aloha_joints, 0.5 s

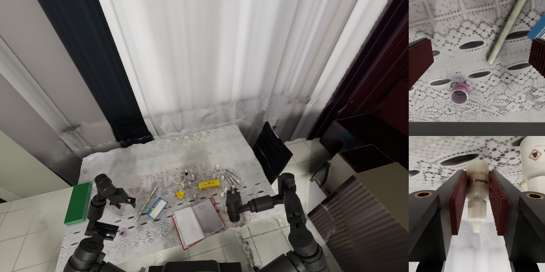R joints -36 61 21 -116 11 105 -73, 503 -247 41, 75 -15 -64, 21 98 1, 21. L joints 50 72 -96 -112 -47 142 -50, 377 462 121, 0 -2 -100, 2 -100 2, 86. Camera -74 -48 1244, 68 0 -73, -4 -100 -3
[0.869, 1.259, -1.680, -1.957, -0.826, 2.485, -0.866, 1.00, -0.637, 1.070, 0.365, -2.017, 0.192, 1.836, -1.272, 0.25]

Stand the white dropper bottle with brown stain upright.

[0.869, 1.259, -1.680, -1.957, -0.826, 2.485, -0.866, 1.00, -0.605, 1.073, 0.324, -1.997, 0.217, 1.823, -1.236, 0.13]
